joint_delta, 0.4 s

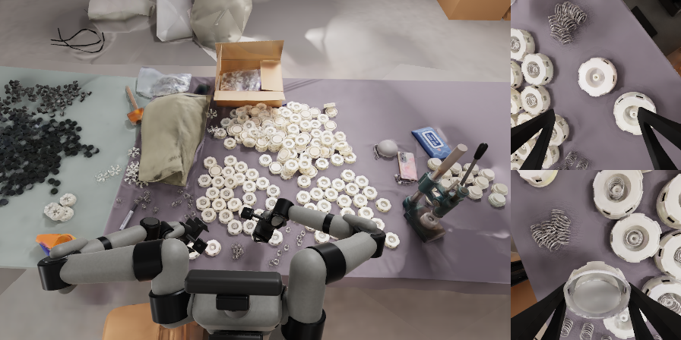R joints -48 45 -74 -113 41 54 -19, 322 -40 67, -7 35 -93, 94 -30 -18, 61. L joints -35 88 -67 -127 -25 -11 -36, 280 191 89, 7 -40 -91, -78 55 -30, 87. Camera -130 -44 1203, 56 2 -83, 4 -100 0

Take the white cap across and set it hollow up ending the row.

R562647560493540246336489 L565434576625547246672501
